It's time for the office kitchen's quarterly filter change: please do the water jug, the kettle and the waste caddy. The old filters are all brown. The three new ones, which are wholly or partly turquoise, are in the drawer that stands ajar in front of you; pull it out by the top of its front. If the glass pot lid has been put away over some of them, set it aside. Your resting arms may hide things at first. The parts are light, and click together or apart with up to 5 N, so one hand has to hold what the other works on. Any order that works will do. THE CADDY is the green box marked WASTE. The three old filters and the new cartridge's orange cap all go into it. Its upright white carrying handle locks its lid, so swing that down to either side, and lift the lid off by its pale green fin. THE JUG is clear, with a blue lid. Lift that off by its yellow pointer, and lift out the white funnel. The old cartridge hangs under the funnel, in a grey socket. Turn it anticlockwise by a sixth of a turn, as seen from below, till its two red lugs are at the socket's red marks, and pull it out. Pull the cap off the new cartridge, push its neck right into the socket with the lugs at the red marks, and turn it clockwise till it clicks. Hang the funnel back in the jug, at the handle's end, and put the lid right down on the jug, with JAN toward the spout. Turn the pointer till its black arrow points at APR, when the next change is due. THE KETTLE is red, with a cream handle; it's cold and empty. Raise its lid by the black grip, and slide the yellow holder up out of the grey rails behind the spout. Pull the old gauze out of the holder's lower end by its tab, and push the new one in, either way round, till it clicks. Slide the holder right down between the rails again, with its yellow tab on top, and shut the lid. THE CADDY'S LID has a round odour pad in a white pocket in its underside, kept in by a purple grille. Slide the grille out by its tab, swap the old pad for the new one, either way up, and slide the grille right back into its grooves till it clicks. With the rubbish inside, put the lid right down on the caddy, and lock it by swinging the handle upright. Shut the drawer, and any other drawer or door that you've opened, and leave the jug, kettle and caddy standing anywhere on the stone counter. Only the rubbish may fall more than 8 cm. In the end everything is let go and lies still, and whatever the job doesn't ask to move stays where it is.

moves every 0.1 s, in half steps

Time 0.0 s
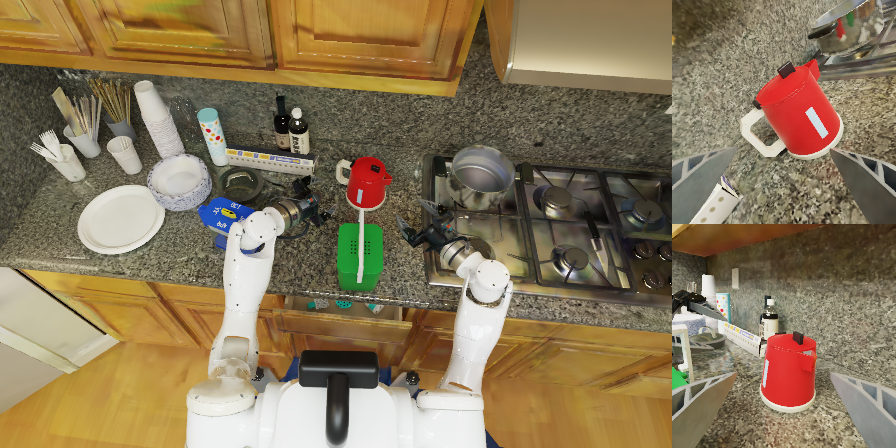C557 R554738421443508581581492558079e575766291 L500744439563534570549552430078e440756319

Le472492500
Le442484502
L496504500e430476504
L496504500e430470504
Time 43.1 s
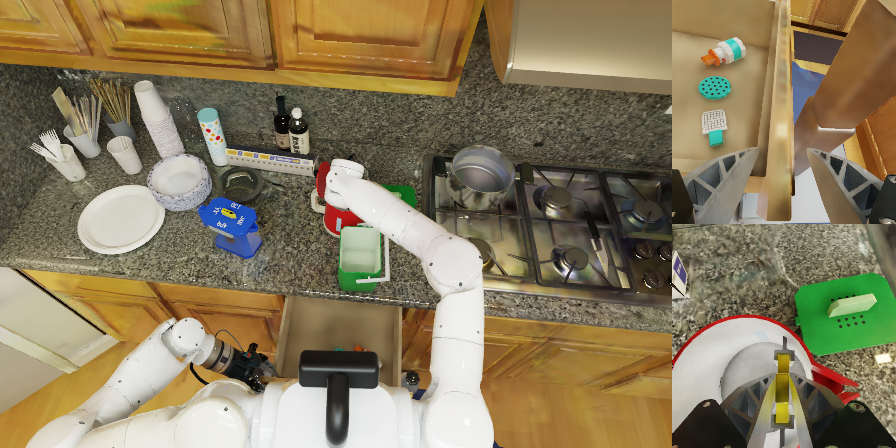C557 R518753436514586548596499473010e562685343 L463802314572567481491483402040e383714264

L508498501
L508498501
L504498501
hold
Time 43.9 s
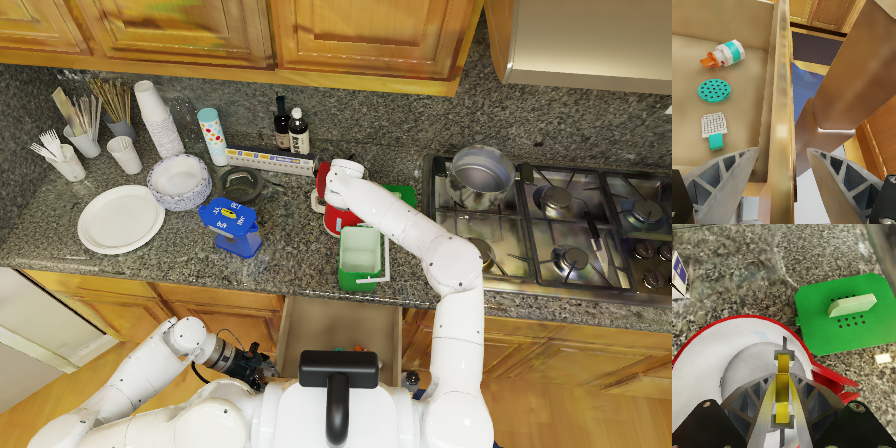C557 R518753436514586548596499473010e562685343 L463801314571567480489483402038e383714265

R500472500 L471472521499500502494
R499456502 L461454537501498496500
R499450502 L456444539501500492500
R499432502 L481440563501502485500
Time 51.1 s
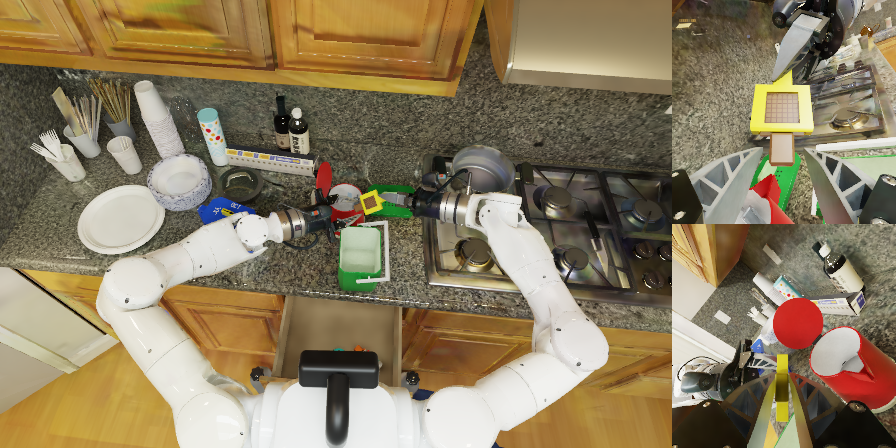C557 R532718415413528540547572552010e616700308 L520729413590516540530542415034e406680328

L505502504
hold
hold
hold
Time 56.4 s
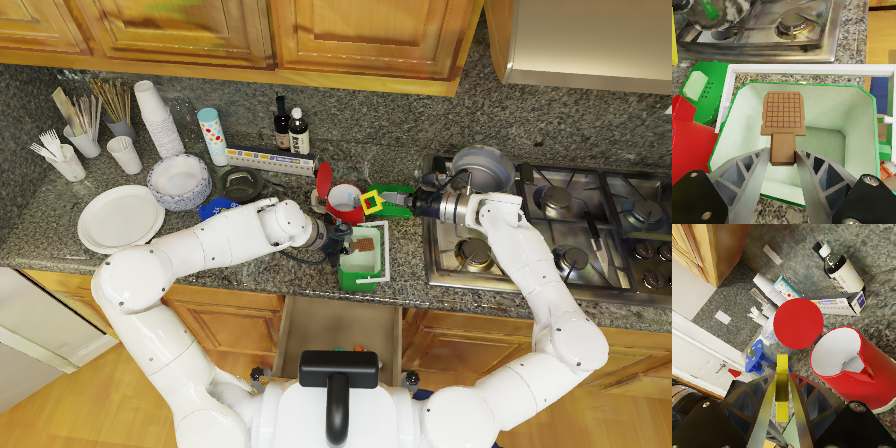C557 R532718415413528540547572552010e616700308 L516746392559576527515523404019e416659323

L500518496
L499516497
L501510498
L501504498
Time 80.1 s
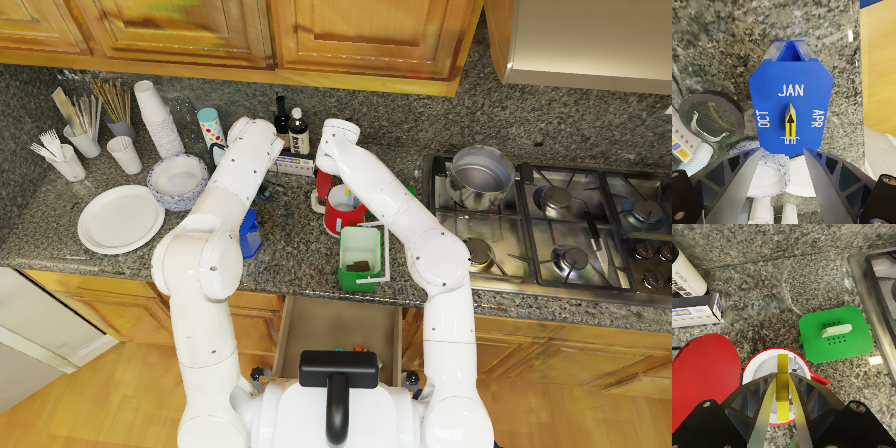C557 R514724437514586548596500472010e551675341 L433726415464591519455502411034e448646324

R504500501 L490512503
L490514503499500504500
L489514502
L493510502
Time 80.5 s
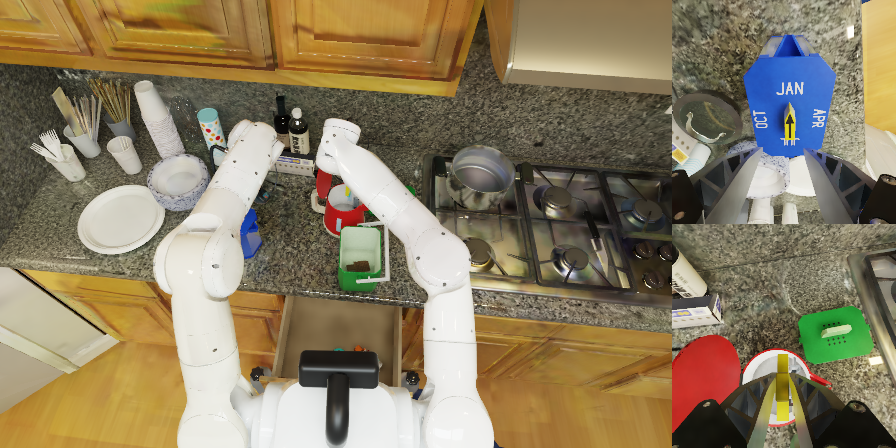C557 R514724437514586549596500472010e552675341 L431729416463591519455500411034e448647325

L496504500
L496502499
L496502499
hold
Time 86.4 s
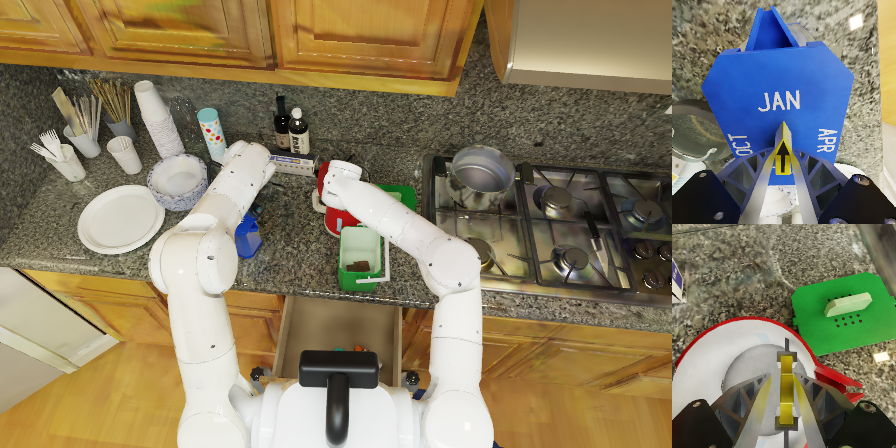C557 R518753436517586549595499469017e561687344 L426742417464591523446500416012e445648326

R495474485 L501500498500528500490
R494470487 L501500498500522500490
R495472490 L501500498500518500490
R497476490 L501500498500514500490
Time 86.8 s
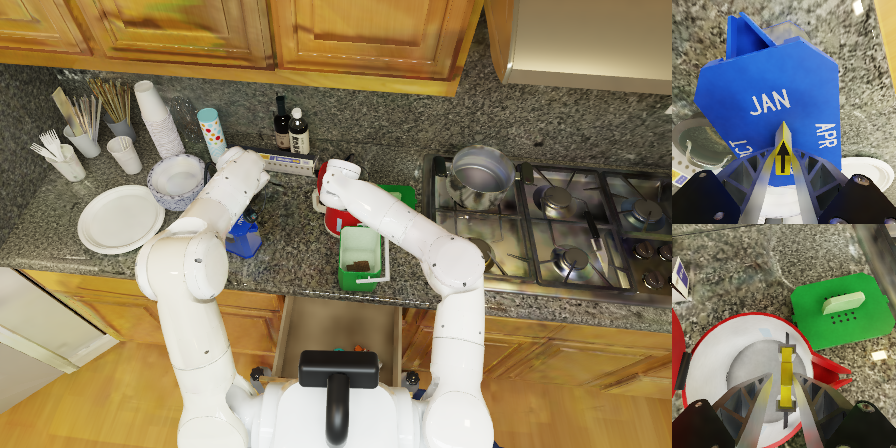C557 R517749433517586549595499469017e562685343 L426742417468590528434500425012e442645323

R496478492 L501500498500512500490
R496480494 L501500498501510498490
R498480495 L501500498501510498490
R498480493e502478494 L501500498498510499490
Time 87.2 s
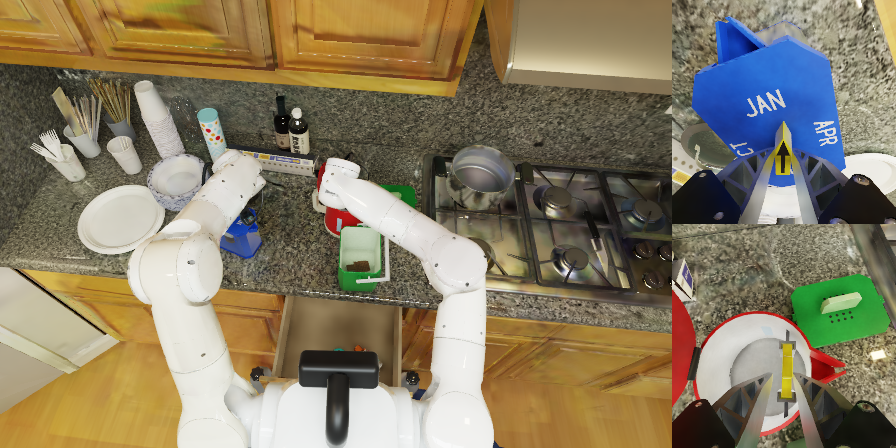C557 R517747432516586548595499469017e563684343 L426742417471590531428500431012e441644321

R500482496e500480496 L501500498498508499490
R502486501 L500500500500520500490
R500494500 L502500501500532500490
R500494500 L501500498500534500490
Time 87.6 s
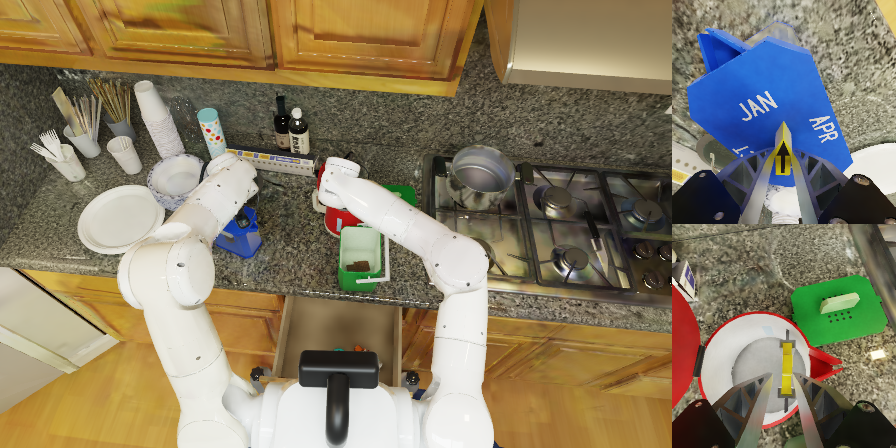C557 R517745431516586549595499469017e563682342 L426742417476590535417500444012e438643319

R500494500 L501500496501534498490
R501494503 L501500496499536497490
R502496501 L501500496498536499490
L501500498500536500490
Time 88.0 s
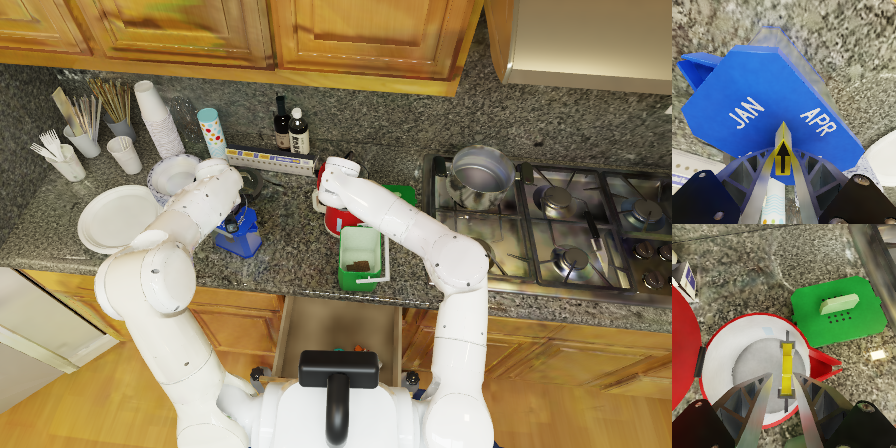C557 R517745432517586549595499469017e563681342 L427742417486591540405499468012e431642315

L501500498501536498490
L499500497501534498490
L501500498501534498490
L501500498500536500490
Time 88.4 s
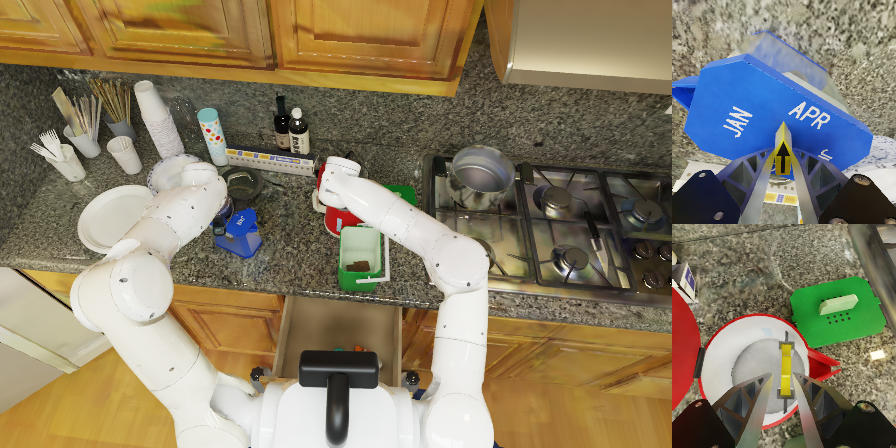C557 R517745432517586549595499469017e563681342 L427742417498590543400500495012e422644312

L501500498498536499490e469512493
L501500498498536499490e474514495
L498500499500534500490
L500500500501534498490
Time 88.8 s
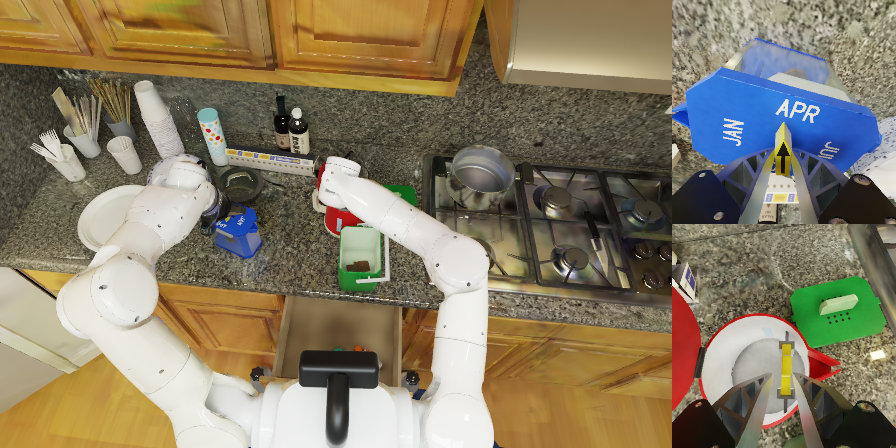C557 R517745432517586549595499469016e563681342 L427742417509591541402500522012e417647311

L500500500501536498490
L498500499500536500490e493512508
L500500500500534500490e501508513
L497500501499518502490
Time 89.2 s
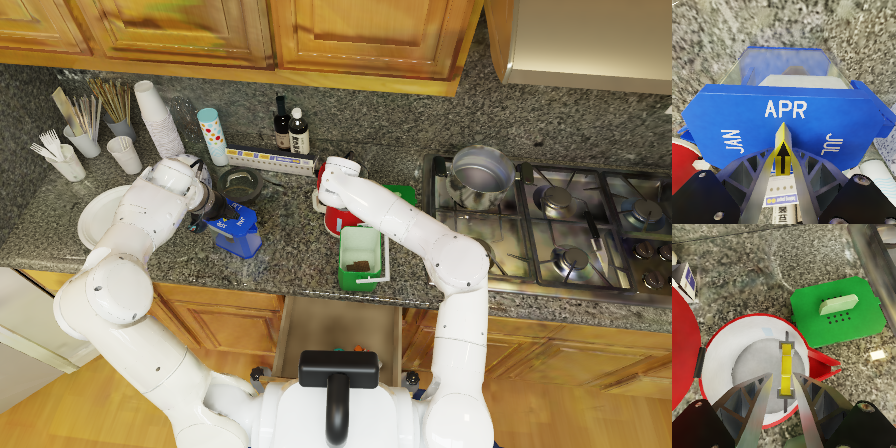C557 R517745432517586549595499469016e563681342 L428742417519591538411500545012e414650312

hold
hold
hold
R484474503510494502484 L497486501
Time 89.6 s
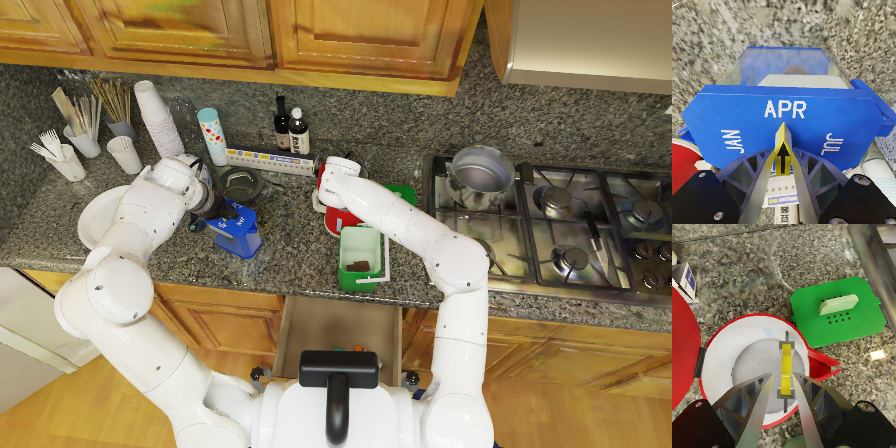C557 R516744432516585550595500470011e564681342 L428742417519591537411500546012e414650312

R467448503519490505484 L498474499
R463440503521488506500 L499466502
R457432501525484507500 L494444500
R449422500529480508500 L489424496503502499490
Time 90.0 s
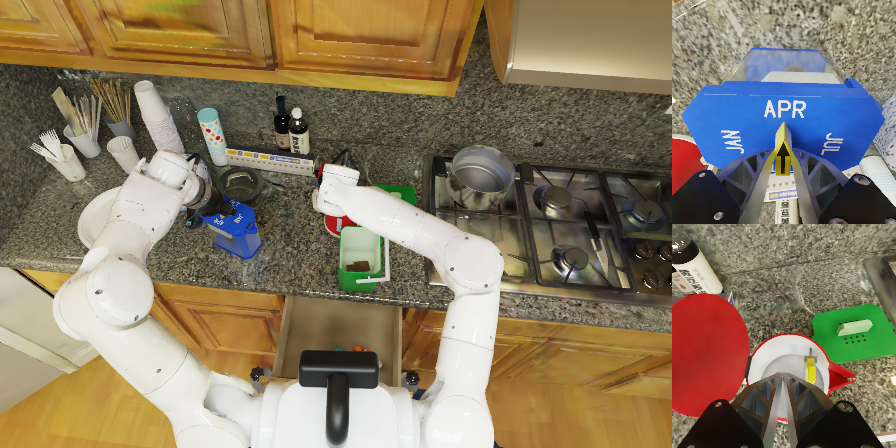C557 R509731432507576565597508479000e568677340 L427735415519591536411500546012e415648310

R448424498527478508500 L473438486e512474473
R450434497523478508500 L457466473e504478467
R461450496517482506500 L455486466501500498490
R454460502516488504500 L458496470
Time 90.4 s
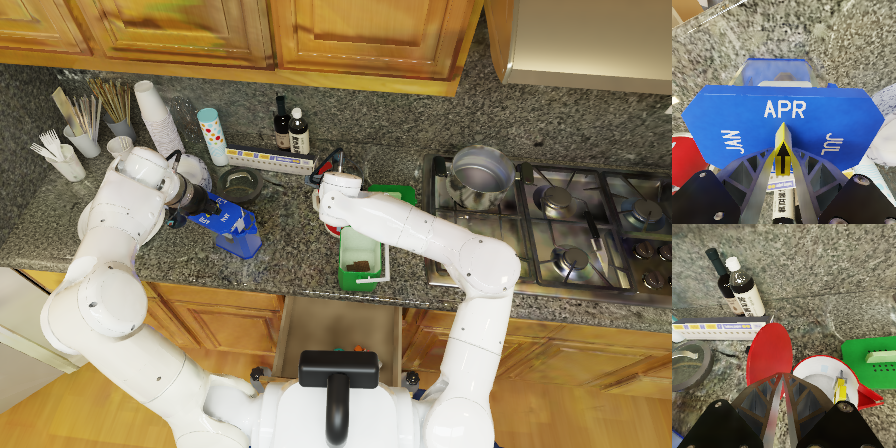C557 R500719432495565576599515494000e572674338 L419729410520590537412500547012e414645305

R439466510519492501500 L455506466503502499490
R440474508517492500500 L460508470
R448504515508506495500 L458512470500504500490e489500483
R452530525506520489500 L452520468500508500490e488502485
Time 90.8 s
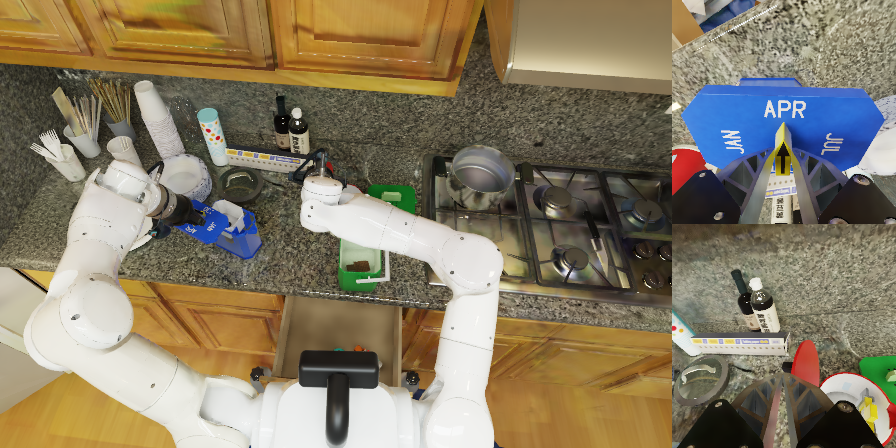C557 R488716435497558582599514494000e563674339 L410732404521590537413500550012e410646300

R455532518503514491500 L458520474
R472538519500520489500 L461524479497506501490
R479546528500532487500 L457532478498512506490
R476538514499518491500 L465526485499506504490
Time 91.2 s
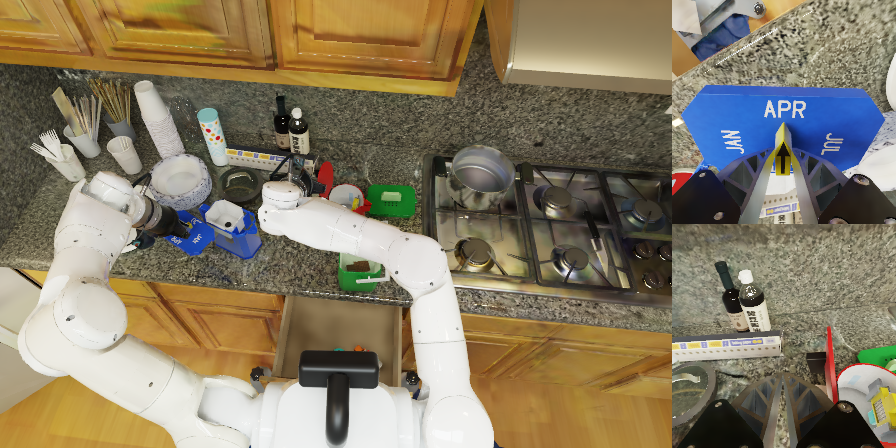C557 R481724438513557581598506480000e541677341 L402738399521592534416498555012e408648300

R508522507499518491500e442504489 L472528490497506501490
R533516508500526489500e441504487 L462534493498510506490
R531508497502518490500 L451548488495512507490
R542500490501510496500 L455550490496512505490
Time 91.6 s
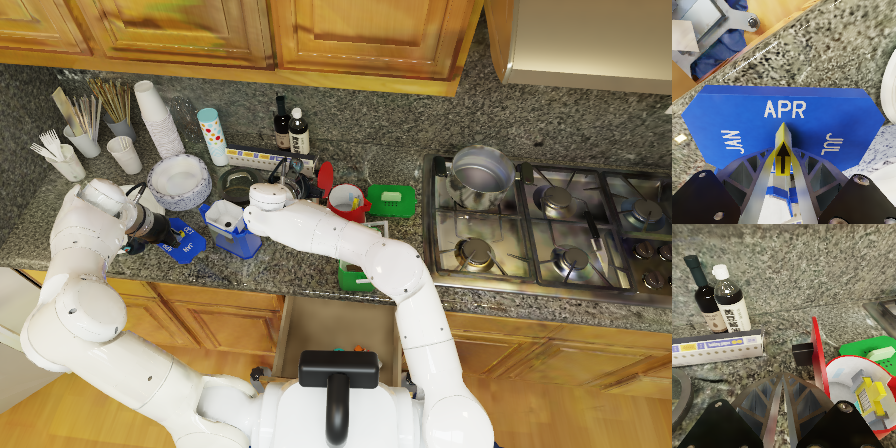C557 R486727438527556578594501467000e534678339 L394745397520593531421496562012e406651303

R549492488 L466548507
R544492484 L477546521499500497490e496528539
R544494484e545462493 L486544531502498494490
R543498486e540458489 L483548528
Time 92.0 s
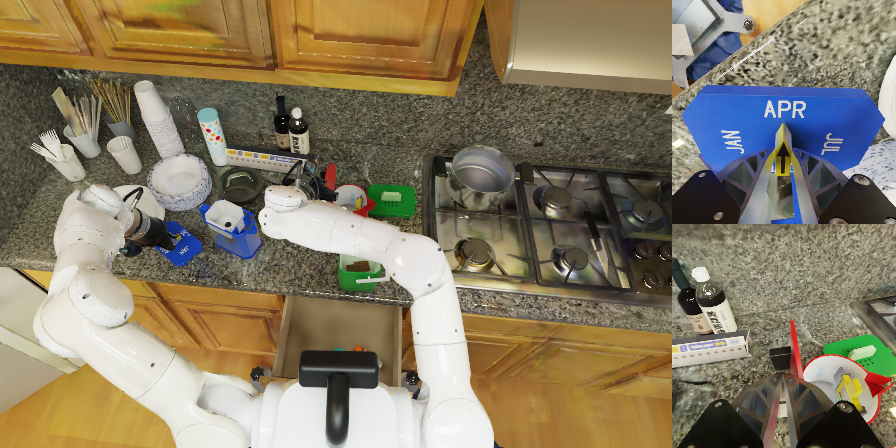C557 R495726435527556578594501466000e543673340 L389754401521593531422497562012e404657309

R547498489 L492544527501496496490
R547504488 L499540527502496494490
R546514485 L501538526503496492490
R549518484e540476489 L500538523503494492490
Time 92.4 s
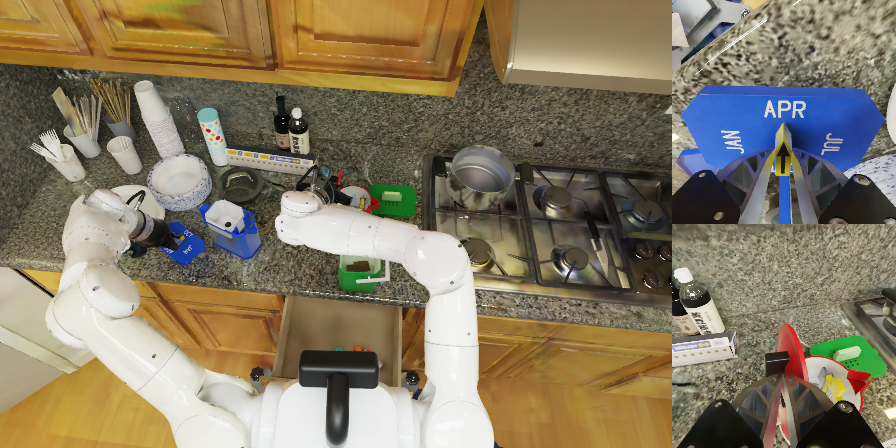C557 R504727432527556578594501466000e552669338 L388762406523592533420499560012e403664315

R546526485e532476488 L500536517502494494490
R545526489 L502534511e503518520
R538534488 L504530508e505514517
R534536489 L499530504500498500490
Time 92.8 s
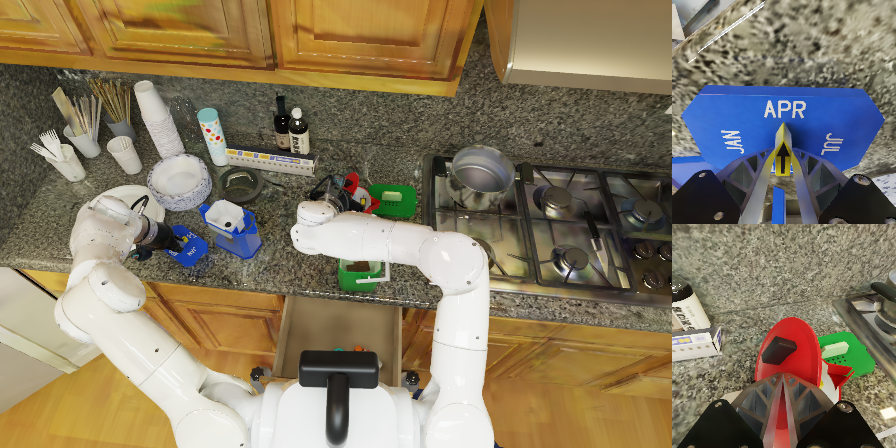C557 R512732430528555578594501466000e558666337 L388769408524591534419500558012e403668318

R527538491 L499526504
R522540493e507498498 L501522503
R517538494e501496498 L503518503
R517532495 L503514503
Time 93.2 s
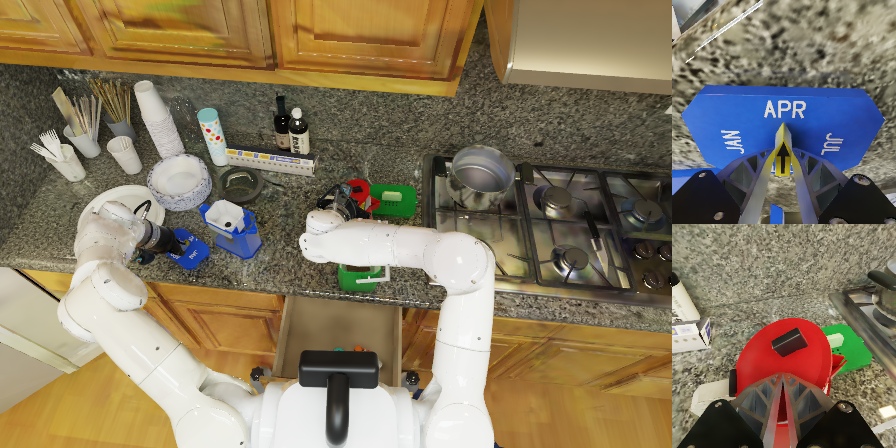C557 R516739428528556578594501466000e560666337 L388774408524591534418500558012e402670319

R510522497 L503508503
R507522498 L500506504
R505522498 L500508504
R505520498 L501508503
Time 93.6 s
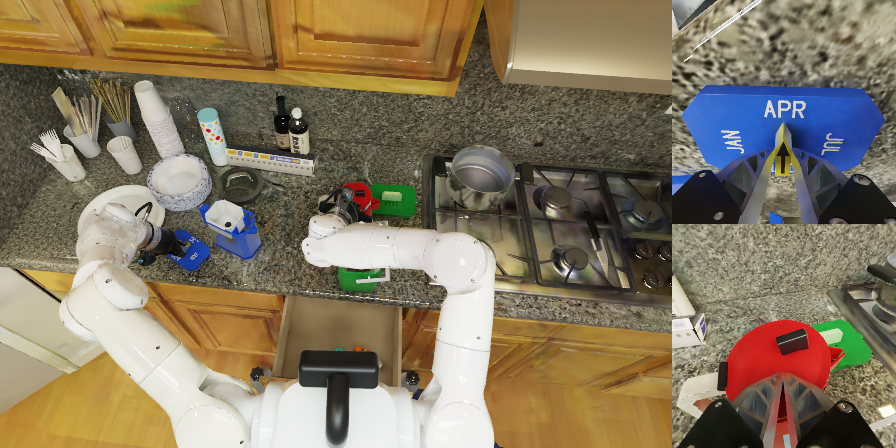C557 R517742428528556578594500466000e561667337 L388776408524591534418500558012e402671320

R503518499 L501502503
R503518499
R503516499e492496499
R502516501e492496499
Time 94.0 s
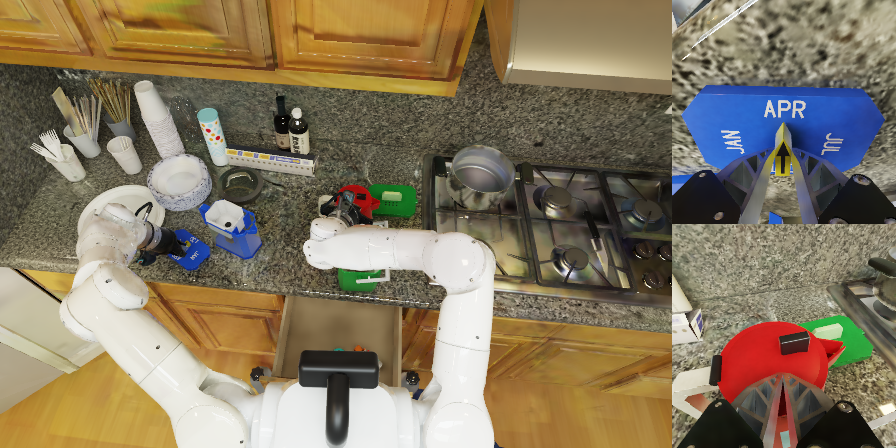C557 R518745428528556578594501466000e560668337 L388776409524591534418500558012e402671320

R502514501
R503514499
R501512498
R501512496
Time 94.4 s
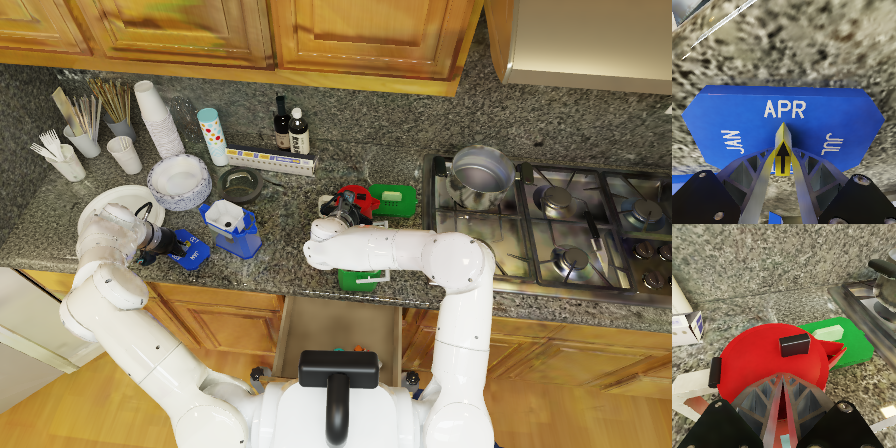C557 R518745428528555579594501466000e560667337 L388776409524591534418500557012e402671319

R501512496
R501512496
R501512496
R501512496
R501512496
R501512496
R501512496
R501512496
R501512496
R501512496
R501512496
R498488489 L500502500500500500519
R496466482 L500502500500500500519
R489450472 L495478492500500500514
R484444469 L489456483
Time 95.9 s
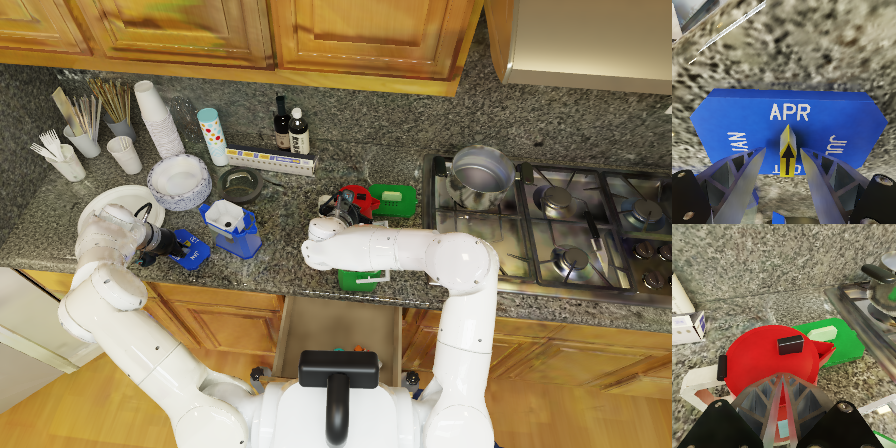C557 R517739423528556578594500466000e561664335 L388774407525591534418501558029e402670318

R489466479 L487434484
R495484496 L491426484
R502496501 L495442490
L516446497504498500500
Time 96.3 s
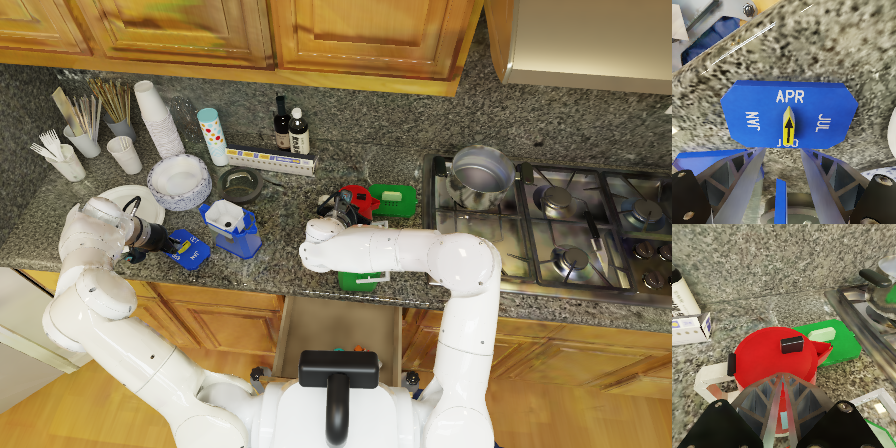C557 R516737422528556578594500466000e561662334 L387763404525591534418501557029e402663313

L534444493503496499500
R499496502 L532446499e520456480
R499496502 L539450504504498500500e525456484
L548454503504496501500
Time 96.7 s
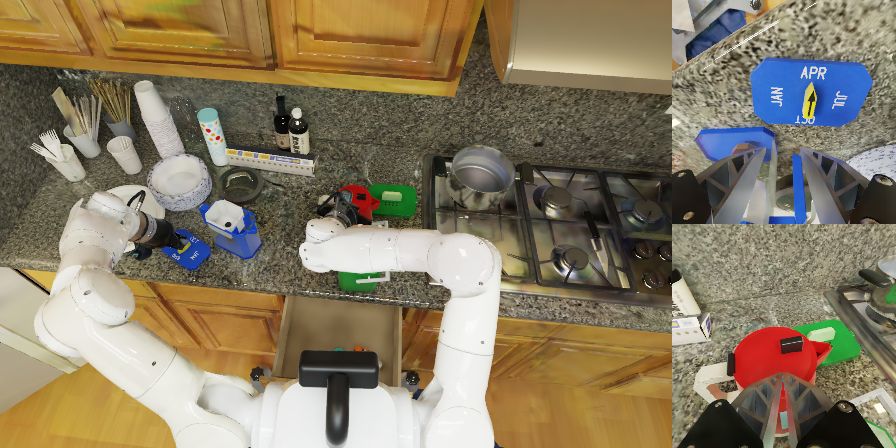C557 R516737422528556578594500466000e561662334 L395755403525590536416501555029e405656308

L550454503504496500500
L552454504
L554454503504496500500
L553456507504496500500
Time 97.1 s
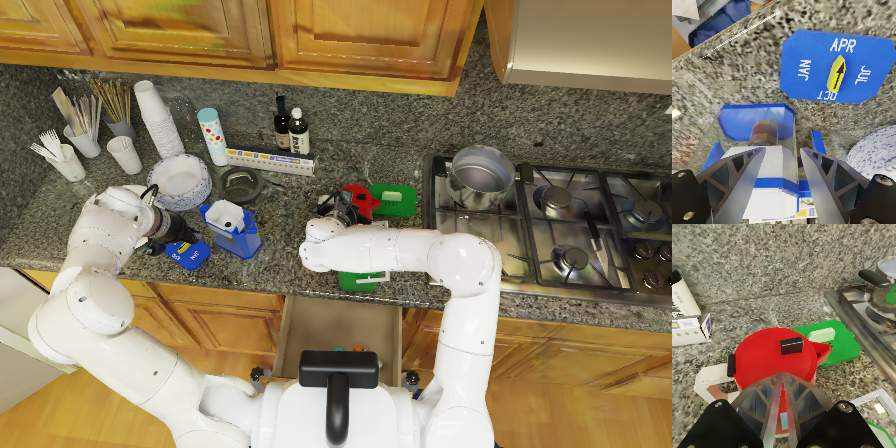C557 R516736422528556578594500466000e561662334 L406747403525589538415501552029e409649304

L556456505504496500500e531466484
L557454506e536464483
L550458503504498501500
L553462507504496500500
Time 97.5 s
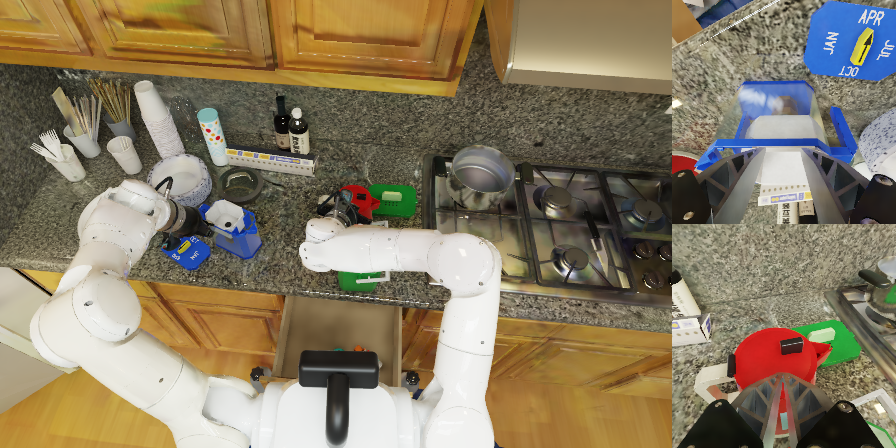C557 R516736422528556578594500466000e561662334 L417740404524588541413501550029e414643301

L557464506504496500500
L552472510
L541484511504498501500
L534492511
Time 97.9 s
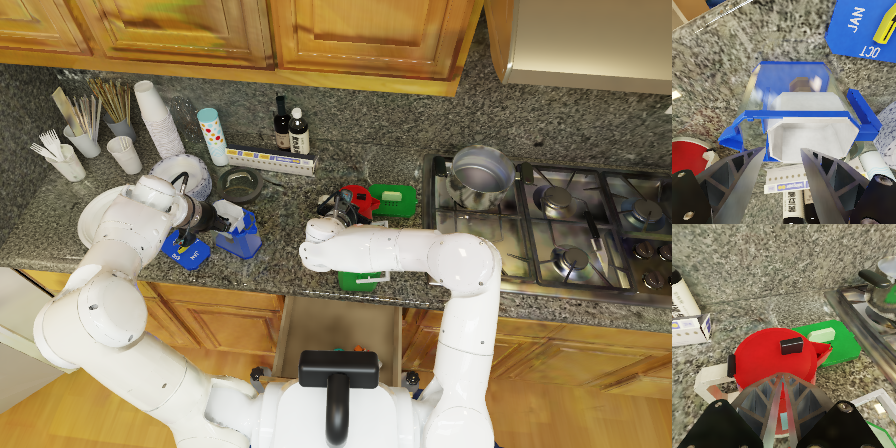C557 R516736422528556578594500466000e561662334 L427736406523587543412500548029e418641300

L535492509503498499500
L521492508e519492505
L511504506e517496511
L503512510
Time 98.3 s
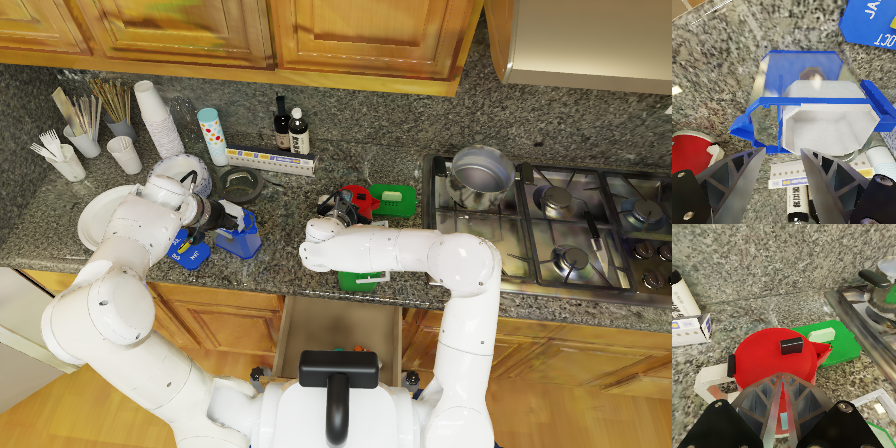C557 R516736422528556578594500466000e561662334 L431736407524586544412500547029e421640301

L503516510
L505512510
L503508510
L503506510
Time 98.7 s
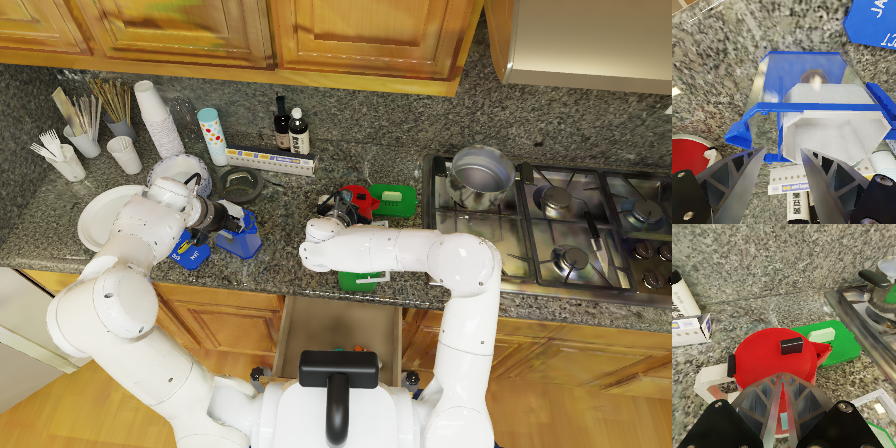C557 R516736422528556578594500466000e561662334 L432740408524587544412500547029e421640303

L504506512
L504508512
L502504507
L499498504
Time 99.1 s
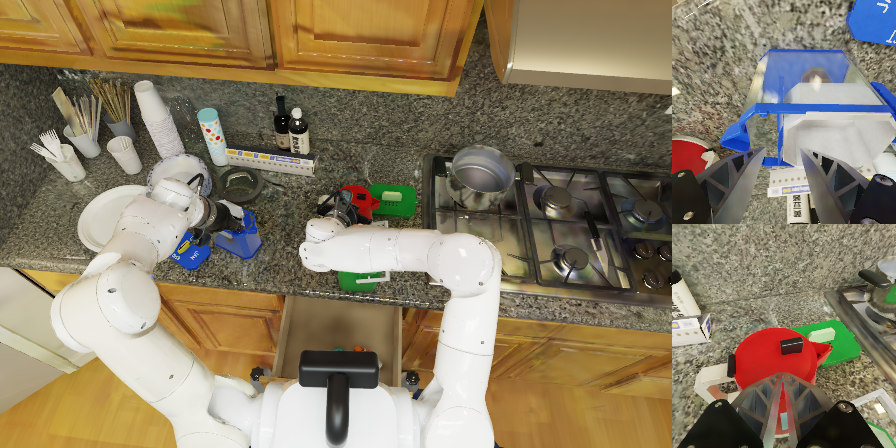C557 R516736422528556578594500466000e561662334 L433742409524587544412500547029e421641305

L499494504
L499494504
L499494504
L499494504
L499496504
L499496502
hold
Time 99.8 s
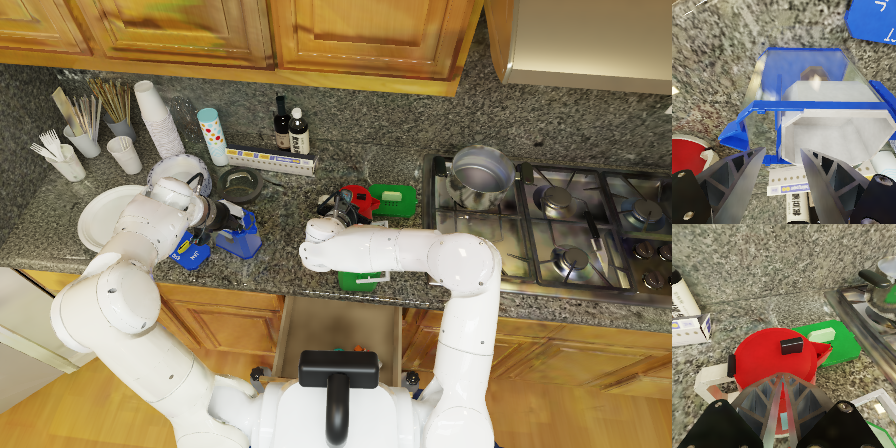C557 R516736422528556578594500466000e561662334 L432741410523587544412500547029e421641305

hold
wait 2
L505516508500500500491
L508528514499498502491
L508526507497498501494
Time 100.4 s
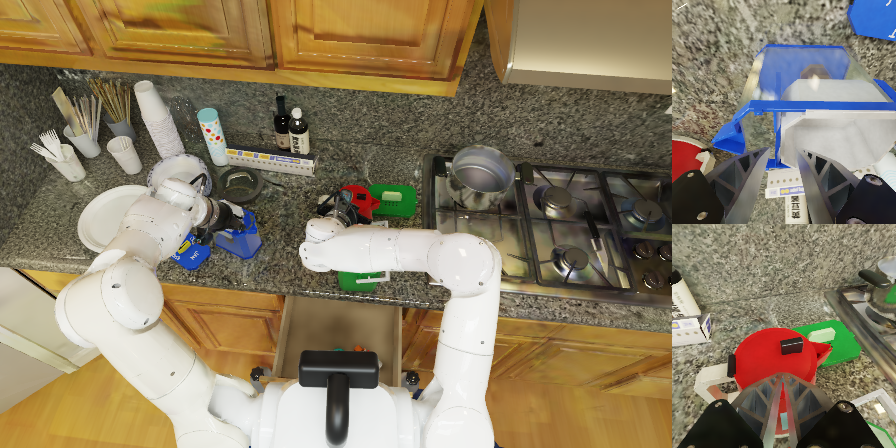C557 R516736422528556578594500466000e561662334 L433744411523587544411500546021e421642307

L506520507
L505518510
L505520508
L502514505
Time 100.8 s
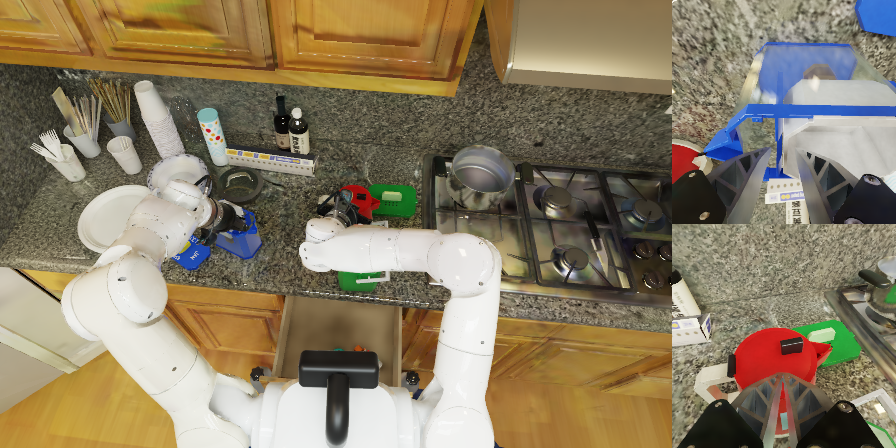C557 R516736422528556578594500466000e561662334 L435747413523587544411500546020e422643310

L502510505
L502512507
L504514508
L502516505
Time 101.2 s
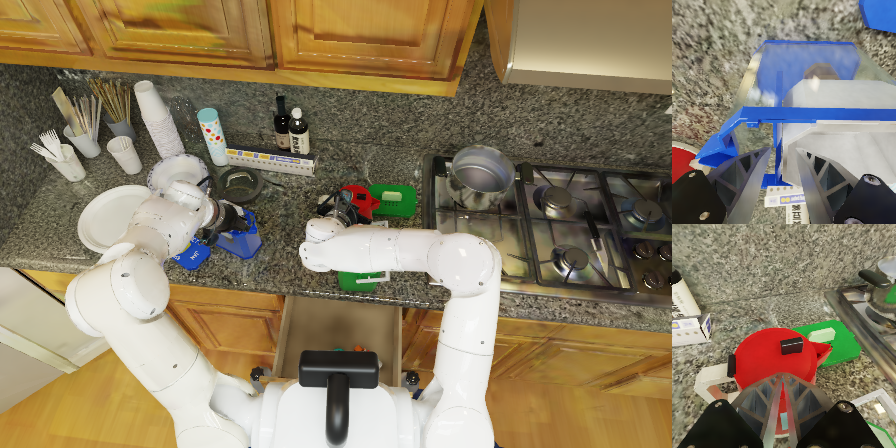C557 R516736422528556578594500466000e561662334 L435749414523587544411500546020e422644311

L502512505
L501506503
hold
hold
hold
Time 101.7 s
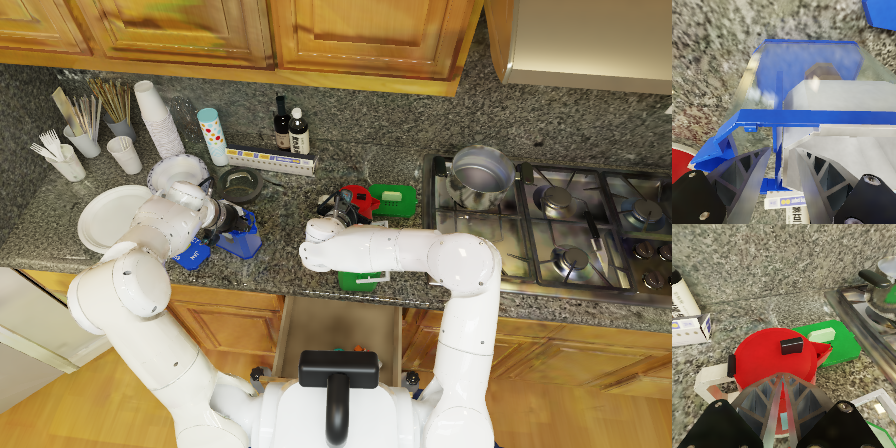C557 R516736422528556578594500466000e561662334 L435750415523587544411500546020e422645312

L500500500500500500480
L500500500500500500480
L500500500500500500493
hold
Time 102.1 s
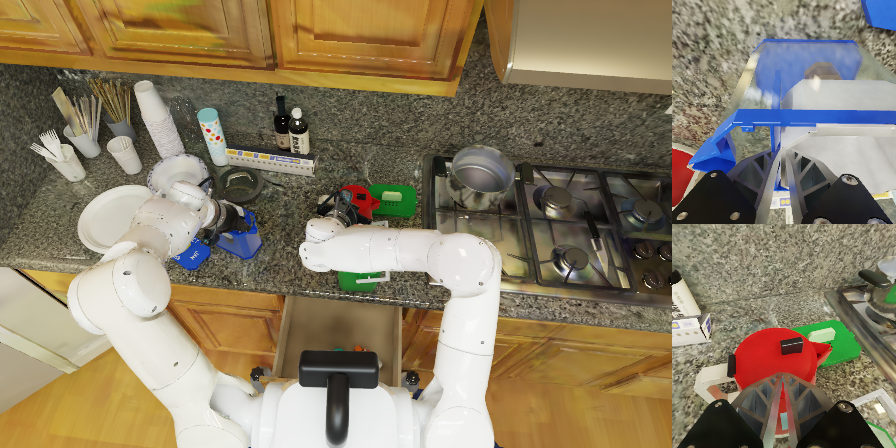C557 R516736422528556578594500466000e562662334 L435750415522587544411500546003e422645312

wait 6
R498496495502486507540 L500486500
R495492492506470513540 L500470500
R499490487505466515540 L499452502
R498494482503464514529 L499444504
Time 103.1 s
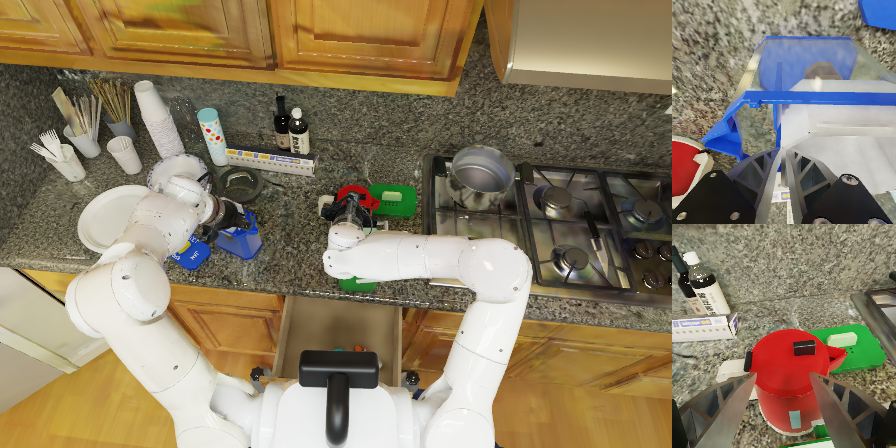C557 R514734421506554584599510486049e576661330 L436745414523587543411500546003e423643310

R496490482503466514516 L498432506
R499490480503472514506 L496424505
R497492486502478511500 L495436507
R497490484500478511500e562526470 L496436505
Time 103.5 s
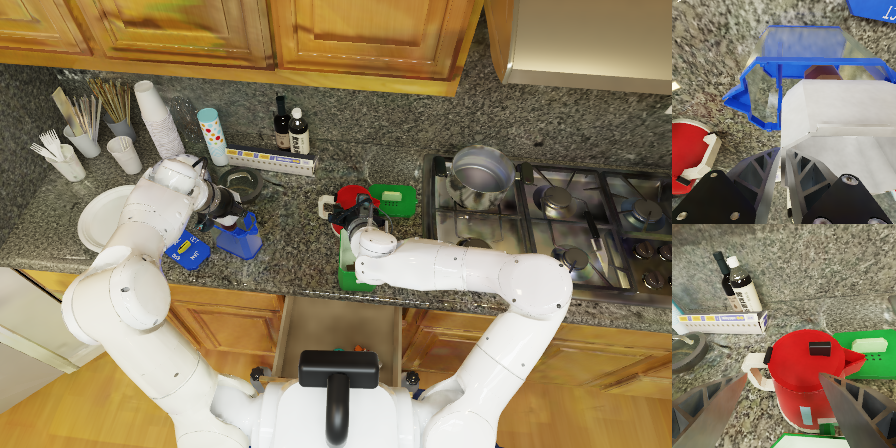C557 R513731418485552584598519506060e591664322 L436732414523587543411501546003e425640307

R494484481502474511500e567530463 L495430502
R495486483502478511500 L495434507e521484489
R492486480498478510500 L495434507e522486491
R490478475498476510500 L496432500500500500498
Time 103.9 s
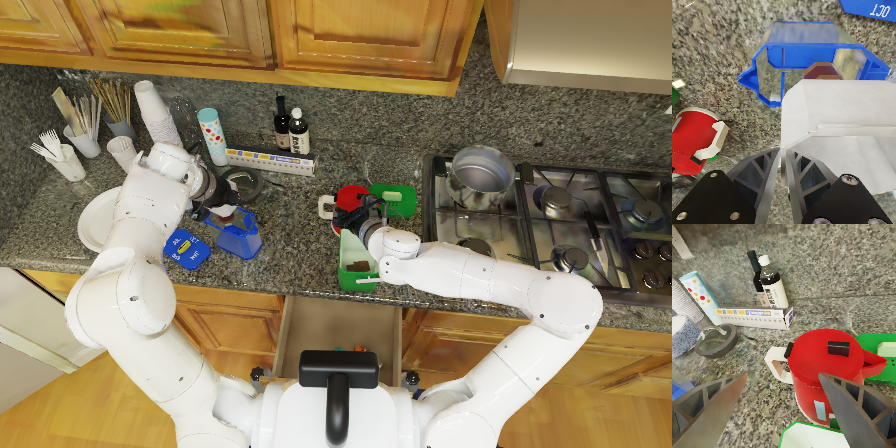C557 R511728414466550580594526524060e602669315 L436720414524587543412501547003e428638305

R492474480500480511500 L494434504
R493476472500474513500 L504440501499498487498
R492474463500468517500 L517442495493498474498
R502478460501470522500 L521460495491498467498
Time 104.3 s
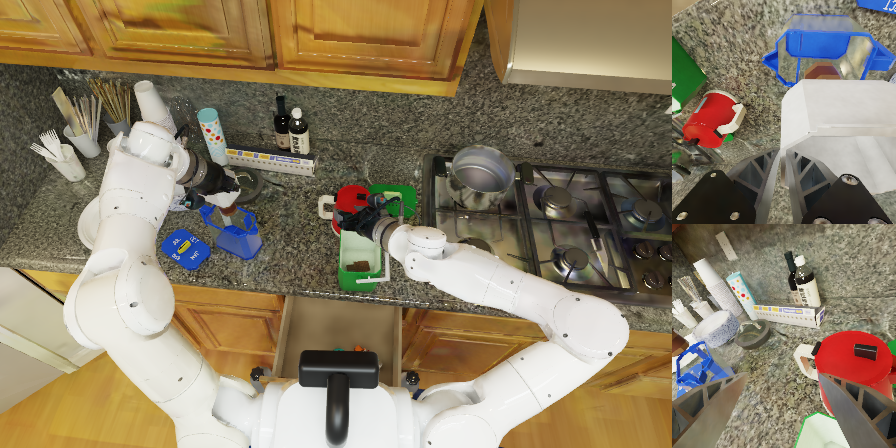C557 R509722407445545571583535543060e611674306 L439708413535585540412514546003e427638305

R506486460500470523500 L527480495491498467498e495512519
R513498460499472525500 L531498490489496466498e497512520
R520506463501474526500 L529508489488496468498
R522514463501474526500e526556465 L531512486487498465498
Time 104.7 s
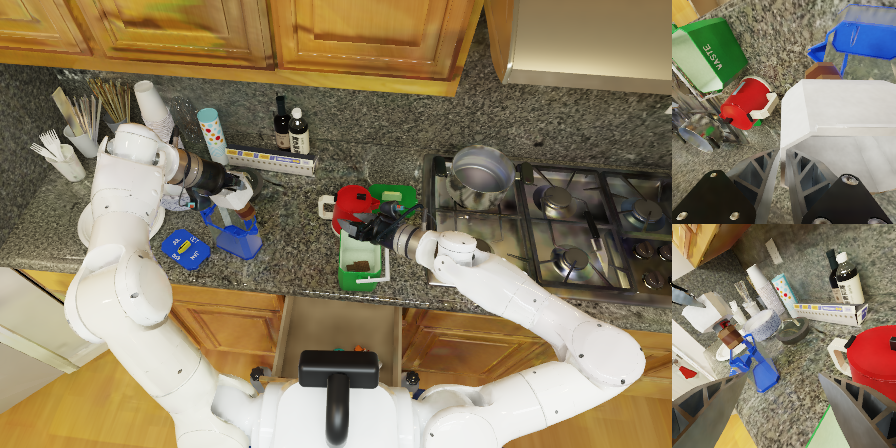C557 R510720398424531556564548560060e619684297 L446707411554577534418539542003e424641308

R526520465499476525500 L531510486488498464498
R522520468499476527500 L534508489488498464498e487518519
R518518468500476528500 L535510487488498464498e489518517
R509522476500476528500 L530516488486498467498
